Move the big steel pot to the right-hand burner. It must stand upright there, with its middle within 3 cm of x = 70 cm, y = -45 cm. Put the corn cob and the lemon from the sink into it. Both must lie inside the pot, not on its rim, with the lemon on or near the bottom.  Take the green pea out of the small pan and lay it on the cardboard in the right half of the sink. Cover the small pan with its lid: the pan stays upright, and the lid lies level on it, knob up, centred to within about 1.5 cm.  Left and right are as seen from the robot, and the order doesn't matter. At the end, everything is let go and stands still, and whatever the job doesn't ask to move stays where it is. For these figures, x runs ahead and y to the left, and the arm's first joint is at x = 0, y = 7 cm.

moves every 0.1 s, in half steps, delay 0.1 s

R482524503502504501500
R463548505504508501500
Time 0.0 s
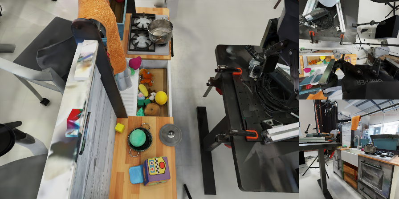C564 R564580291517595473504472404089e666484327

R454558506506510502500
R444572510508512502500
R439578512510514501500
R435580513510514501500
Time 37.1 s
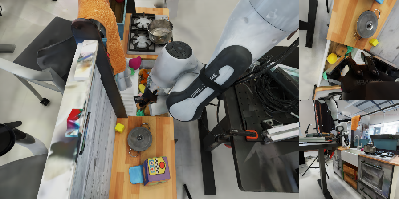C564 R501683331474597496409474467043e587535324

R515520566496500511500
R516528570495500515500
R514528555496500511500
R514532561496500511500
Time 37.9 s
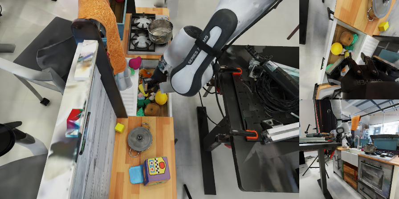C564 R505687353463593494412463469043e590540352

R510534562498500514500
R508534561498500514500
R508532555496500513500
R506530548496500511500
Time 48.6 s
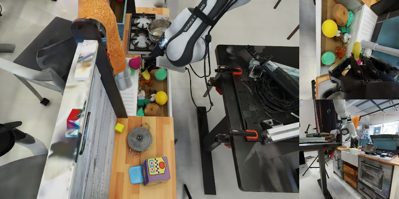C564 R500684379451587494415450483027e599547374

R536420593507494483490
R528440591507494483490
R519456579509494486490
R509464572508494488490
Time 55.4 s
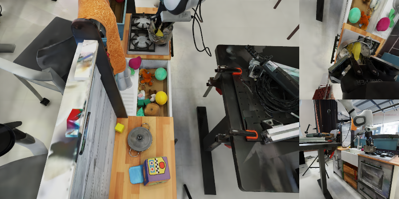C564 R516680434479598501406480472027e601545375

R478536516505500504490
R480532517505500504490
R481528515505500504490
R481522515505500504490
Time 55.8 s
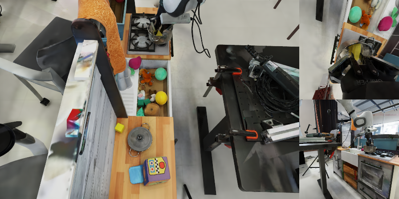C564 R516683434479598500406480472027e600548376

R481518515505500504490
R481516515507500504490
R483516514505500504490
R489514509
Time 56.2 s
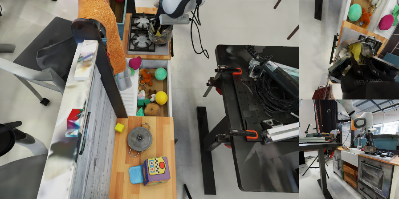C564 R515684435478598502406479472027e600549376

R494508506
R499502504
R504502501
R504502499
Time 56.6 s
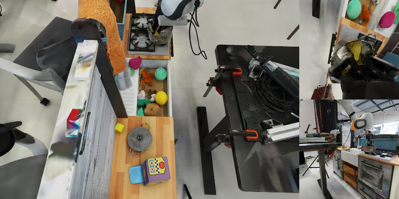C564 R513685436477597503407479472027e599552376

R505502497
R505502497
R505502497
R505502497
R505500497
R505500497
R505500497
R505500497
R505500497
R505500497
R503500497
R503500497
R503500497
R503500497
R503500497
R503500497500500500514
R503500497500500500514
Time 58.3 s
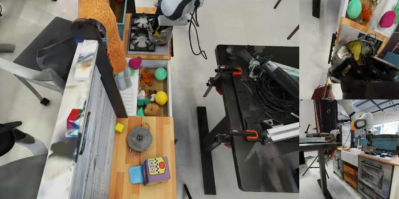C564 R513685436477597503406479472027e599552376

R503500497500500500514
R498496499500500500507
R491488503
R491488503
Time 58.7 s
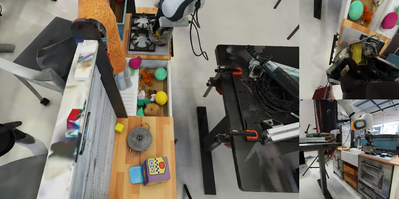C564 R515687436478598503406480472041e599552376

R491488503
R491490503
R492492504
R495496503
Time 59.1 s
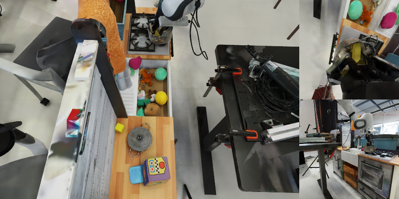C564 R514685436478597503406480472041e599551376

hold
R508464501501488498500
R517426499501476496500
R529382495502462492500
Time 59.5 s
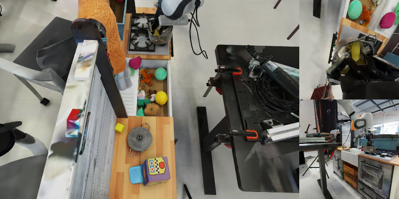C564 R513683436477597503407479469041e600549375

R546352487502454488500
R559348458502450486500
R566356431501448484500
R561414402500452485500
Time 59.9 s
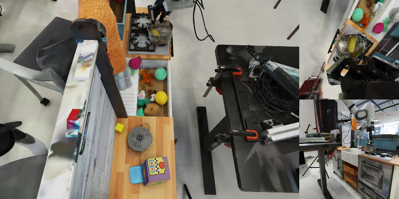C564 R515664436479598502415483450041e603536373

R549466385500458485500
R540508380502462488500
R531524409501472490500
R522530419504474493500
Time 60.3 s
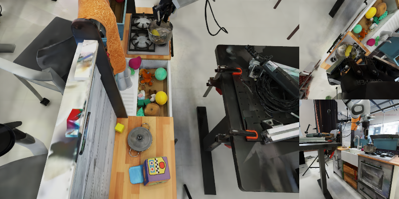C564 R519657422485599498426487434041e606524368

R515532427506472494500
R510534421506470494500
R506526435506476495500
R503528432505474497500
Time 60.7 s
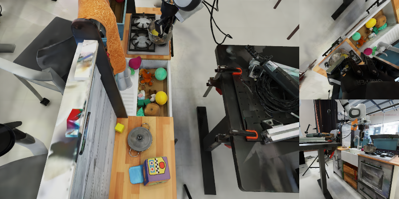C564 R521662410489599497435490425041e605523365

R503530430505472497500
R504536422506470495500
R503530438505476497500
R500534435505474497500
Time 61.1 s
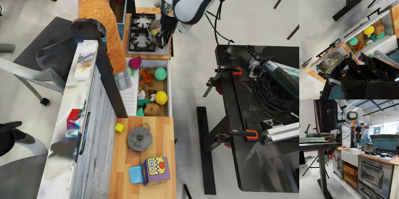C564 R521666399492600496444492417041e603523362

R498538432505472497500
R497544424505470497500
R495540437505474497500
R494542433505474497500
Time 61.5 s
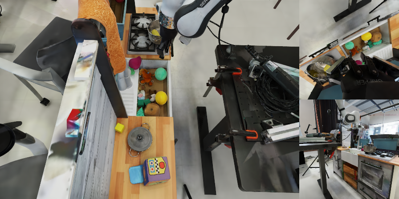C564 R521671388494600496455494411041e600524358

R495544431505472497500
R494548425507470498500
R496542440506474500500
R495544437505474497500
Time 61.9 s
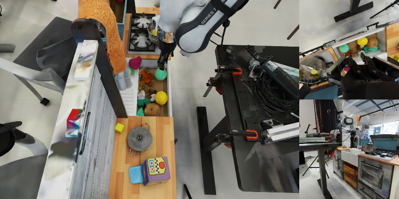C564 R521676376497600497466496406041e597526354

R497546438505472497500
R495546437505472497500
R494544446507474498500
R492544458506480500500
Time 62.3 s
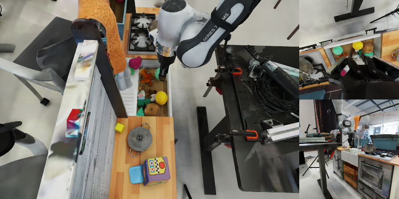C564 R521681366500600497478497403041e594528350

R493544470506486502500
R491542481504490501500
R490540486504492501500
R488534492504494501500
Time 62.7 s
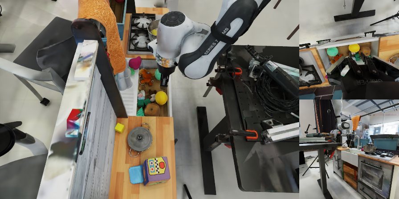C564 R521686359501600498484498401041e592531347

R485530493503494503500
R485528493503496503500
R485528493503496503500
R486528491504496501500
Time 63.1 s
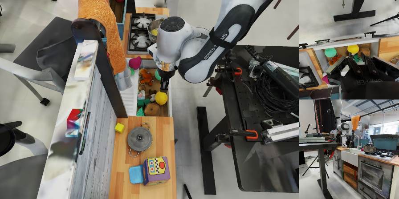C564 R521689357501600498485498401041e590533346

R485526493504496501500
R484522497503496503500
R485518501
R486516504
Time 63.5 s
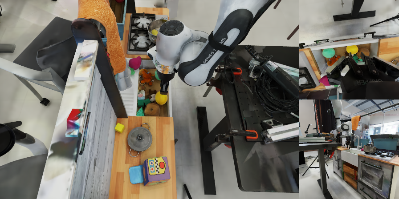C564 R521690356501600498486498401041e590534346

R488514505
R488512505
R489512503
R493510502
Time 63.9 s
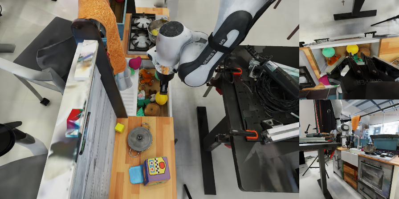C564 R520691356500600499487499401041e589535346

R496506501
hold
hold
hold
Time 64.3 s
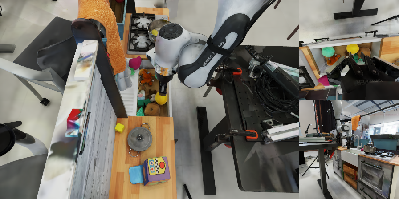C564 R520693356500600500487500401041e589537346

hold
hold
R503496499
R503496499
R503496499
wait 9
R504498499
R504500499
R504500499
hold
hold
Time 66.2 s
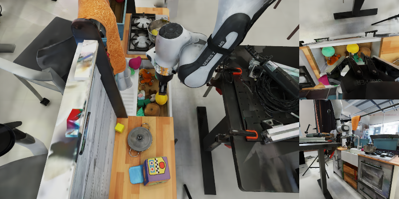C564 R520692356500600500487500401041e589536346

hold
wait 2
R502530507493492502540
R502558513484486505540
R501560515484486505540
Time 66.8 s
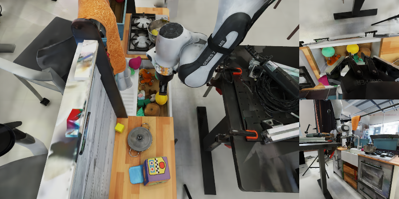C564 R520693356500600498488498401048e589537347

R493576515488490505537
R482580509494494506528
R476580497498494506520
R472578489500494506511
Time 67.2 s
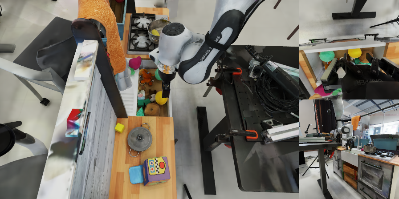C564 R523700359500600492491492401083e589542354

R473562493500494506500
R473554498503496505500
R475548500503496505500
R477544501503496505500
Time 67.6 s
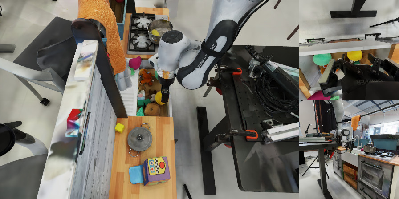C564 R523706357500600491492491401090e588548355

R479544502503496505500
R481544500503496505500
R481544500503496505500
R481544500503496505500
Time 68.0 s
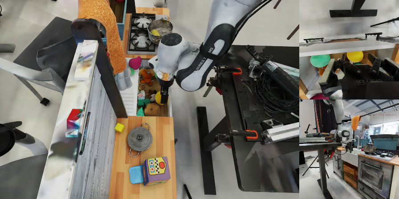C564 R522709357499600491492491401090e587551355

R480538502503496503500
R482532503503496503500
R482528503503496503500
R484524503503496503500
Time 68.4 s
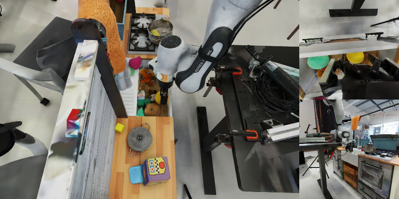C564 R522711357499600491492491401090e587553355

R484522503503496503500
R486522504503496503500
R489522503
R492518504
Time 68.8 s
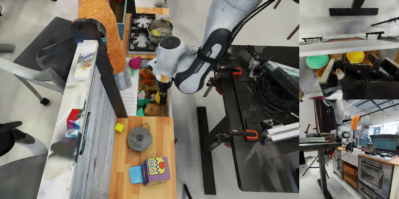C564 R521713357499600492493492401090e587555354

R495510503
R497502503
R499496502
R499494502
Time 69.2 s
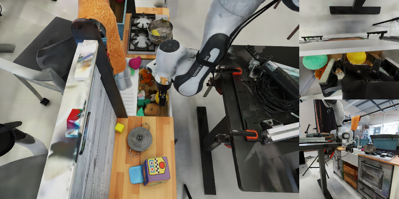C564 R520715357498600493494493400090e586557353

R502494501
R503496499
R505496497
R504496499
R505496497
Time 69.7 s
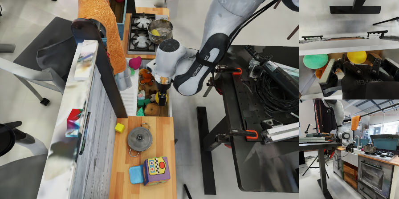C564 R519715358498600493494493400090e586557353

R505496497
R505496497
R505496497
R505496497
R503496497
R503494499
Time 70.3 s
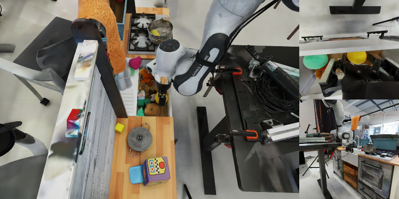C564 R520715357498600493493493400090e586557353

R501494498
R501496498
hold
hold
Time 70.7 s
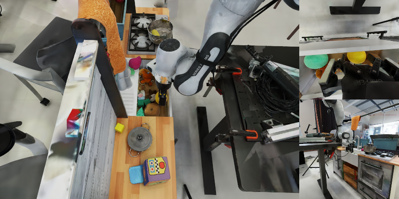C564 R520714357498600493493493400090e586557353

hold
hold
hold
R498502499500500500460
R498502499500500500460
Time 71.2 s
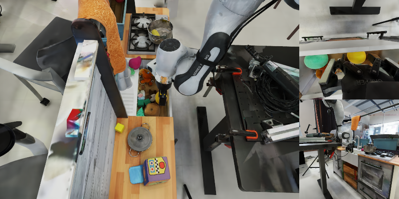C564 R520714357498600493494493400088e586556353

R498502499500500500460
R498502499500500500460
R498502499500500500460
R498502499500500500460
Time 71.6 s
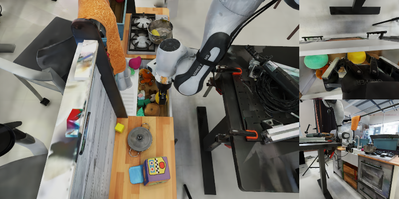C564 R520714357498600493494493400070e586556353

R498502499500500500460
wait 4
R499468502
R499436502
R501392503
R508356502
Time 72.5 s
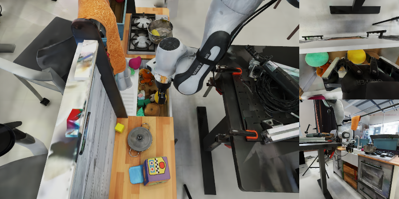C564 R518711357497600493494493400070e586554353

R517334507
R527326515
R535338543499494491490
R539354569499490489490
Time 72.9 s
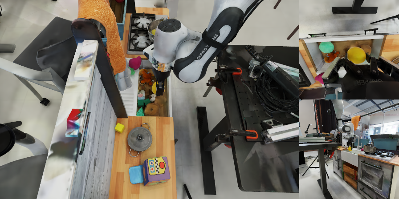C564 R515691359496600494494494400070e590538352

R539390588500486487490
R535422595500484487490
R530448591500482487490
R522472562499486491490
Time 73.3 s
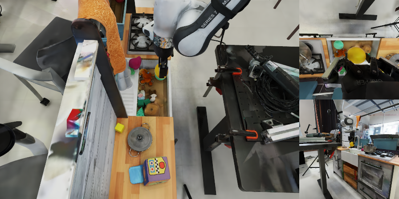C564 R519674372501600494500494400070e597526355

R513478565501486492490
R509478572501484490490
R506474588504482489490
R503478576503486490490
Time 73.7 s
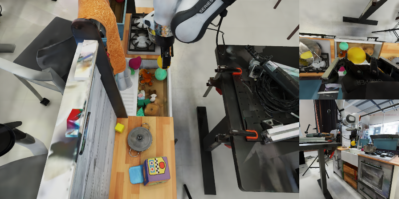C564 R521670381505600494506493400070e600525359

R503480585505486491490
R505482590506484489490
R505482602506482489490
R503490583505488491490
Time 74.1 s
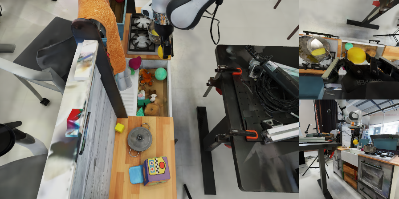C564 R522666391509599495513494401070e601525361

R501492589505488491490
R504492594506486489490
R503488604506482487490
R502492587506486489490
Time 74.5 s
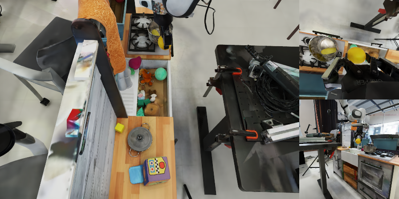C564 R522663402512599497519494402070e601527364

R501490590506486489490
R503490595506484489490
R503486608506484489490
R503492589505488491490
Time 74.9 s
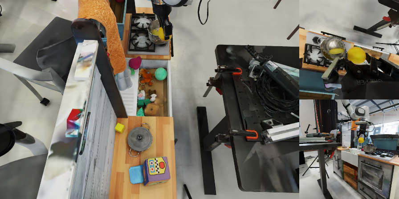C564 R523660413516599499525494403070e601530366

R503494595506488489490
R504498594506486489490
R503498595506486489490
R503498591507488490490
